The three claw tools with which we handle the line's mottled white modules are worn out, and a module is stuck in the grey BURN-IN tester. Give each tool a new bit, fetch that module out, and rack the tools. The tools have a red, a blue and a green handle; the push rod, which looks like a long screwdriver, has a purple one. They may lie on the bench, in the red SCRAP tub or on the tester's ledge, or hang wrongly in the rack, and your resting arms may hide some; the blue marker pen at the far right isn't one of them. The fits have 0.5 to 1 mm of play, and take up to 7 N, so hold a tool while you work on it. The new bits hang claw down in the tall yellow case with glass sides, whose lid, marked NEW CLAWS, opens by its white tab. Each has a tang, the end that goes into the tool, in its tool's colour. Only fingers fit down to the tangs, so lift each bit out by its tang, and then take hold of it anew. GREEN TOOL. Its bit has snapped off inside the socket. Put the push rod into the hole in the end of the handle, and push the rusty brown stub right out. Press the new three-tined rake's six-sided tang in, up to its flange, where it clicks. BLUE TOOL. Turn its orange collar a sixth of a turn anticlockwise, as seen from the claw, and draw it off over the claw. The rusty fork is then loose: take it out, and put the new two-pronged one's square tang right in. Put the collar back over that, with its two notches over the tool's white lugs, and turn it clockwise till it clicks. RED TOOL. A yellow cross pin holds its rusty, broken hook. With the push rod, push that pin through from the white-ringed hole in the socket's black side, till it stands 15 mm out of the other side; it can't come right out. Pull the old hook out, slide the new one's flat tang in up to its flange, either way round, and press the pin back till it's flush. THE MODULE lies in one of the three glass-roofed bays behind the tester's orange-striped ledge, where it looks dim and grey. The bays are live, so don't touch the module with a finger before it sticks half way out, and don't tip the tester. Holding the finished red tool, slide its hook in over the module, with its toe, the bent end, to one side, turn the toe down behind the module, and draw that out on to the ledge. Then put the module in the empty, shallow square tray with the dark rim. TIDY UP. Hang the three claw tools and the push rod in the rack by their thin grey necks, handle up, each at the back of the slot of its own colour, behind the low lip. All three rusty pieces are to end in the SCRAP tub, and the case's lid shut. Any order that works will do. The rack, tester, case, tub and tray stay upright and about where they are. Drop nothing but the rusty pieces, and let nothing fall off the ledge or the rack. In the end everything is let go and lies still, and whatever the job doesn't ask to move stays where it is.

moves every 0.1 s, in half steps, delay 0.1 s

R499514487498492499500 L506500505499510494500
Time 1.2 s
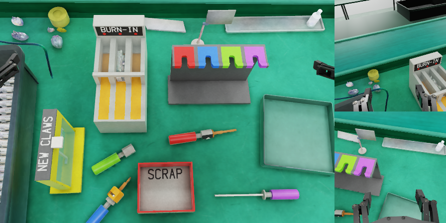C568 R587627332479561577597501526073e625610209 L418622332522525594597504477072e412642201

R501530476498484499500 L514502508500520490500
R506562452496470495493e514450441 L517502515500536483495
R505588432493458492493e511446434 L527506517499550474495
R510608418489456492490 L525518516493556480493
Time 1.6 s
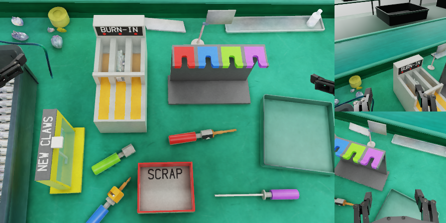C568 R585636324464562570588497547067e626604201 L424622334549520585587491452069e405638206

R509606417490456493493 L529528511489560485495
R508604419490454493490 L529536504484560495493
R509602420490454493493 L532544496481560506495
R509602420492454491491 L534552488480556517492
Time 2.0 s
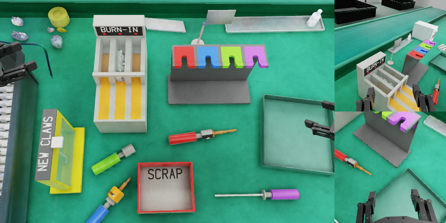C568 R586656308446567551566496575055e628597196 L432629333583524551556479420061e393625221

R506602420493454492494 L533558485478554526494e455398588
R506600420492452494491 L536562474478548536492e451374573
R508600419490452493494 L530582463476544549495e462372569
R508592429492456491495 L529596447475538561493e484410553
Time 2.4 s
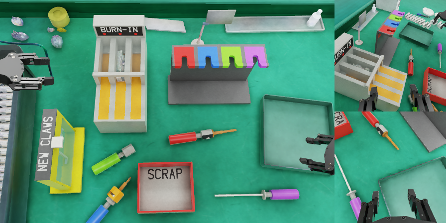C568 R586674293436570530539497592046e630592201 L439639330588542522534477409053e386611235

R508558456495474494500 L516566462484524545495e492444531
R510556455498470493500 L520550465489518539500
R505566446498462493500 L524574453487512555495
R499566454498466496500 L542588439485512561500
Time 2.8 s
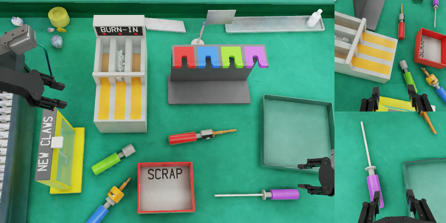C568 R588689280435575509513499599043e631591210 L443655321568573502529476407047e385600242

R497540478500478500500 L541592431488504561500
R497524488500488500500 L541592428492498561500e516498532
R500510497 L538594424493494560500e526510539
L534596423495490558500
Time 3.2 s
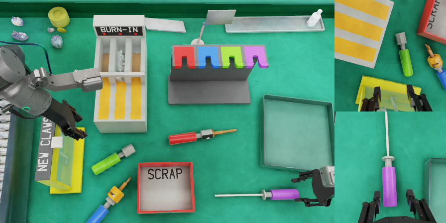C568 R587697274435576499498500600043e629601210 L449675308528596495540484410044e388599247

Re503490510 L532588426494488548500
Re505488511 L503592428498482560500e581404619
L482584430497482562500e585422607
L467576434495482561500e583442593
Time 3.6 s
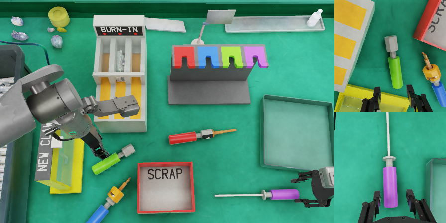C568 R587698274435576498498500600043e629600211 L461688299511599494548490413044e395593260

L455554450498488550500e565456567
L454532468499494539500e544470542
L469512487500500520500e520484520
L490502500
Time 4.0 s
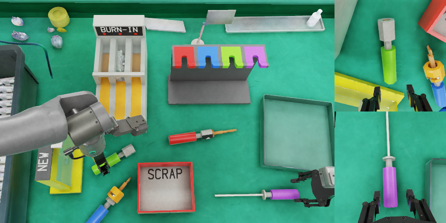C568 R587698274435576498498500600043e629600211 L456695293491599493554499416044e403588269

hold
hold
hold
R485516497 L496522499
R473528493 L491542498
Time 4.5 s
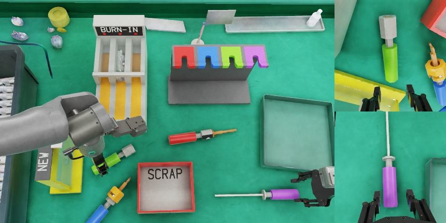C568 R587698274436576499498500600043e629600211 L455695293490599494553500415044e404588269

R468528489 L492546491
R474522495 L494538491e518492516
R478518499 L498530493e523482519
R483516500 L492522501
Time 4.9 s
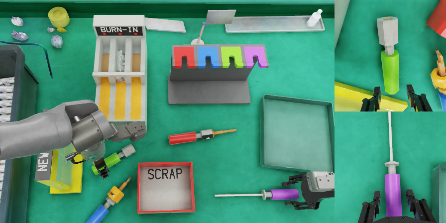C568 R582703273435576498497500600043e628604211 L455703292490599493553499415044e406589270

R488514499 L493518500
R488512499 L497516498
R488510499 L499516494e515490511
R490508500 L499514494e516488512
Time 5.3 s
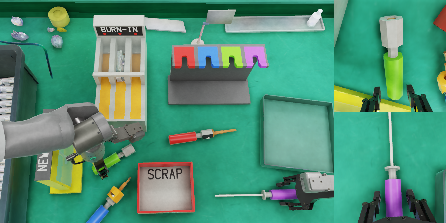C568 R580706273435576498497500600043e627607211 L454707292490599493554500416044e408589272

R490508500 L494510501
R490510500 L497512500
R496508499500502500460 L500508500500500500460
R497504500500502500460 L501506496500500500460
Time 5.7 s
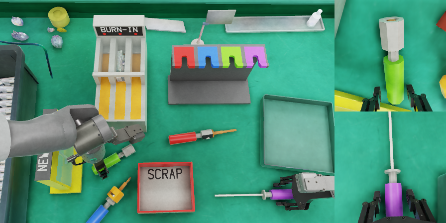C568 R578707273435576499498500600036e626608211 L453709292490599494553500415037e410588273

R500502497497502500471 L500504497500500500470
R500502497497500500475 L500502497500500500475
R498502499500500500475 L500502497500500500475
R498502499500500500475 L500502497500500500475
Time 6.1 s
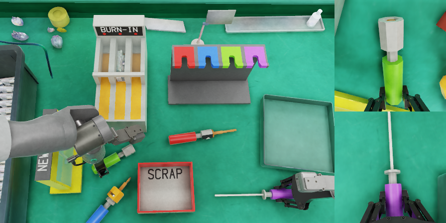C568 R578707273435576499498500600026e626608211 L453709292490599494553500415026e410588273

hold
hold
hold
hold
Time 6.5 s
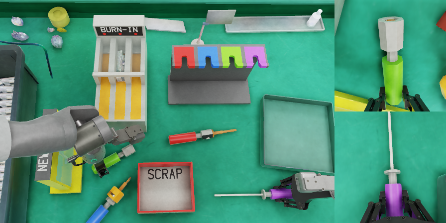C568 R578707273435576499498500600026e626608211 L453709292489599494553501415026e409587273

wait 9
R501488498 L500488497
R501476498 L500474497
R493456522510494500490 L499450502504514498490
R485444541517488500490 L500434507510530497490
R473444574530476500490 L499436504514548498490
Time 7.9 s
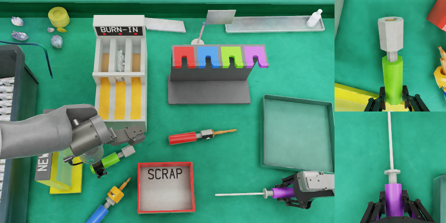C568 R578702274435576499496498600026e627606211 L453703292490599496547502412026e407583272

R464450600542466501490 L499442504517560497490
R451444613546464502490 L506450499517562497490
R454442610543464499490 L509454502518562499490
R455434608542464496490 L516460499517562500490e483466480
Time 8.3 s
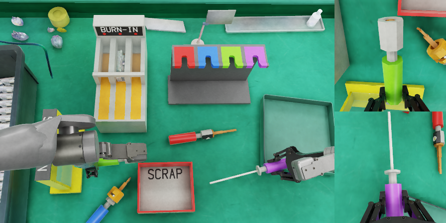C568 R570692294436577504469469590026e624611219 L455691293495599515500515401026e404571269

R458430608544462495490 L520462500517562500490e478474476
R460422602543460492490e485504568 L528468499515560496490
R462420599542462491490e487492572 L530470500517562497490
R470424585537466490490 L532474501518562499490e477492478
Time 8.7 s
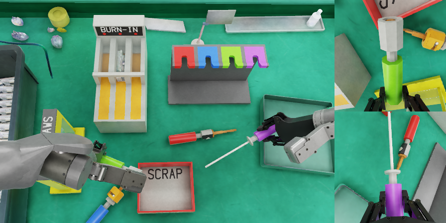C568 R564681312439579509446451569026e620615229 L460685294505596527460526412026e402565266

R475432571531472488490 L537478500517562497490e463514470
R483450550522480491490 L544484498515560496490
R486462532514488498490 L550488500517560497490
R494482515507494500490e508476513 L553492499517560497490
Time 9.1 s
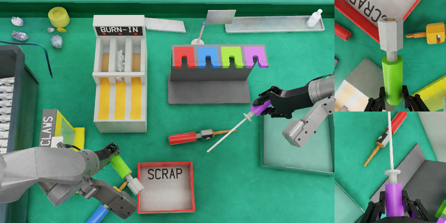C568 R560670324443581514432444547026e618614239 L470680295523591534422538450026e397565262

R496492505e512474507 L556496499517560497490e496514499
R504496501 L559500501517560497490e506516509
R500494503 L568502503517560497490
R500494503 L576504504517562497490
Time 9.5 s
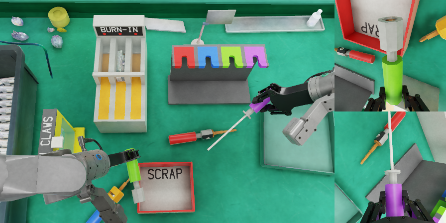C568 R559669324443581514431444546026e619611240 L482680294538587531411543489026e398568263

R499494502 L578508502518562499490e526528529
R499494502e508484503 L581514505518562499490e524544528
R499496502e508484503 L588516505515560496490
L598518505518562496490
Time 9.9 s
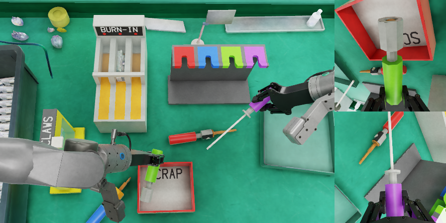C568 R559669325443581514431443546026e619610240 L498682294552583521417543536026e405572270

L601522505520562497490e562548541
L596526504517556497490e555560533
L591524505512548497490
L566516504510534497490
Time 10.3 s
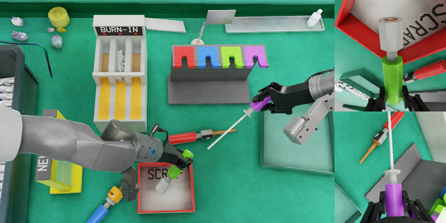C568 R559668325443581514431444546026e620610240 L517687295559580506442537573026e417580278

L541508505507520498490e526528509
L518504503503508500490e503524500
L510498503
L503496502
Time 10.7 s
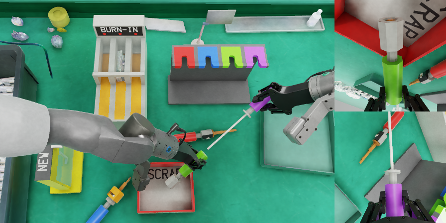C568 R559668325443581514431444546026e620609240 L524689295560580501453534581026e424584281

L503496502
L502496501
L502496501
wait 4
R501500498
R501502496
R502504494
R502504494499502502490
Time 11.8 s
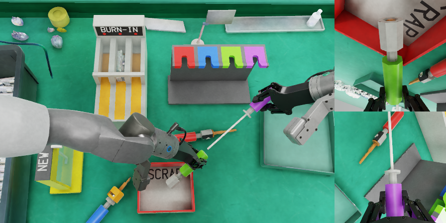C568 R559668324443581514431443545026e620609240 L525689295560580501453534581026e424584280

R502502494
R502502494
R502502494
R502502494
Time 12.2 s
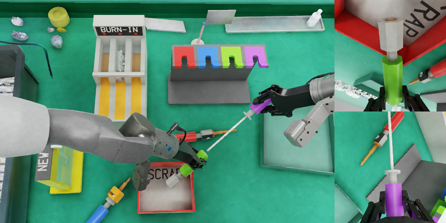C568 R559669323442580514432443546026e621609239 L525689295560580501453534581026e424584280

R501502496
hold
hold
hold
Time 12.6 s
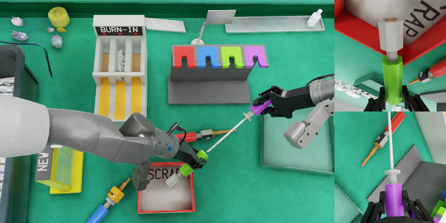C568 R559669323442580514432443546026e621609238 L525689295560580501453534581026e424585280

L500502500489506492490
L500502500477512483490
L492508507476512482490
L493510502476512482490e501544496
L496510499475512484490e508550496
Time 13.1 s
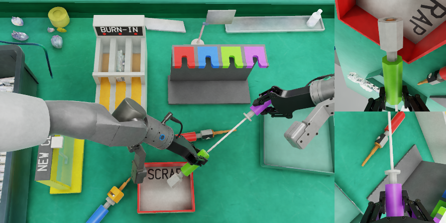C568 R559669323442580514432443546026e621609238 L525688295569570484466552578026e424588280

L499506502474512481490
L500506503476512482490
L499510502476512482490
L497512500484508491490
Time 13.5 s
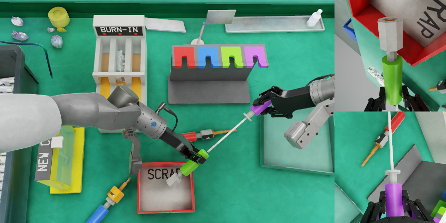C568 R559669323442580514432443546026e621609238 L525687295577552463484571568026e428597280

L497514500
L500506497
L499506494
L499506494
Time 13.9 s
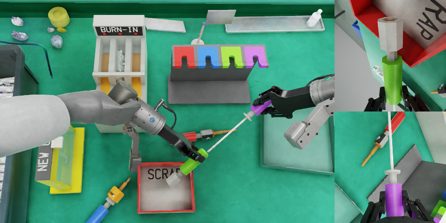C568 R559669323442580514432443546026e621609238 L525688295577551461485573567026e431600280

L499504494
L500504497
hold
hold
hold
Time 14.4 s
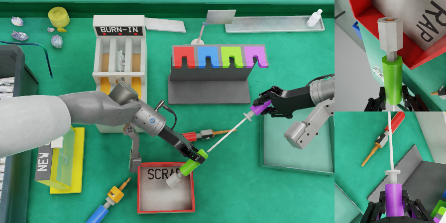C568 R559669323442580514432443546026e621609238 L525688295576551461485573567026e431600280

hold
R494502498
R489504495
R488504493
R489504492
R489506492
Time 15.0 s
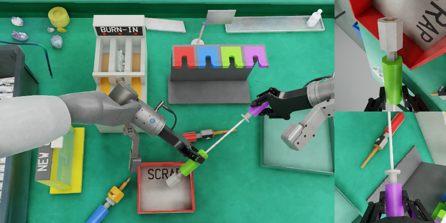C568 R558670322442580514432443546026e621609238 L525688295576551461485573567026e431600280

R490506490
R493506492
R496504495
hold
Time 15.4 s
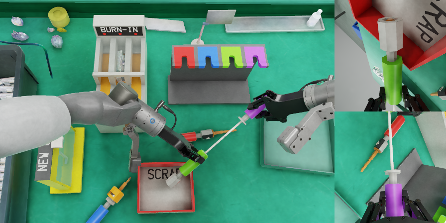C568 R556670321442580514432443546026e621610237 L525689295576552461485573567026e431600280

hold
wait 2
R485510487
R469518475498500499490
R460522466
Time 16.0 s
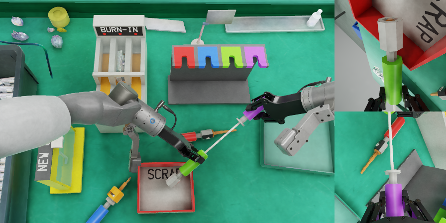C568 R554672319443581515432443547026e621610236 L525689295576552461485573567026e431600280

R458522466
R457524464
R457524464
R457524464 Le491506496
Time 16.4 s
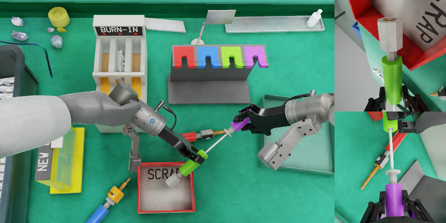C568 R547676313443581515432444547026e621612234 L525689295576552461485573567026e431600280

R459522468 Le491506496
R472514477
R479510482 L499498502
R480510483 L499498502
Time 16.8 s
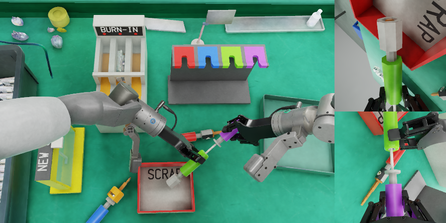C568 R540679308443581514432444547026e621613232 L525688294576551461485573566026e431601280

R483508485
R485506487496498502490 L502496504503500500490
R483508485 L504496505
R482508484 L505494504
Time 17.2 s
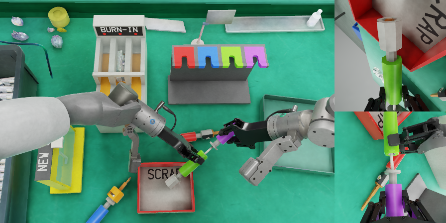C568 R538680307443581514432444547026e620614232 L524689294576552461485573567026e430601280

R483506483 L506492505
R481508481 L506492505
R478510479 L506492505
R477510478499498502490 L508492503
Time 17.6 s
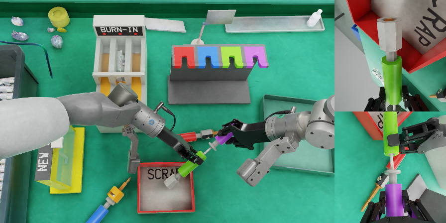C568 R538681306443581515432444548026e620615232 L524690294575553461484572567026e430601280

R475510477 L508490503
R478508479 L508490503
R490504490 L503496502
hold
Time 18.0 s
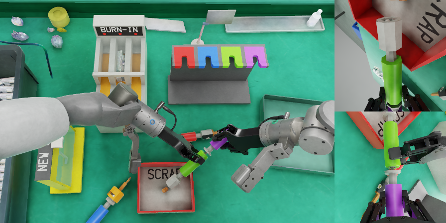C568 R535682303443581514432444547026e620616231 L525689294576552461485573567026e430601280

hold
hold
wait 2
R511494508
R526486519
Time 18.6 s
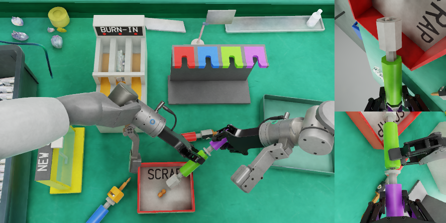C568 R534682303442581514432444547026e620615231 L525688294576552461485573567026e430601280

R544476535
R560470549 L496504499
R559470548 L497504498
R559470548 L497502498
